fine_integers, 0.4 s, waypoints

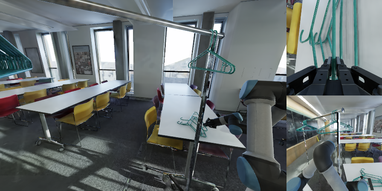R 616 -303 80, 74 27 -62, -41 -55 -73, 8. Camera 25 695 681, 86 -42 -29, -43 -90 1
61569,-30349,8025,-21808,9738,-8299,818

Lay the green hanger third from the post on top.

61272,-30572,4421,-21610,9722,-8260,0
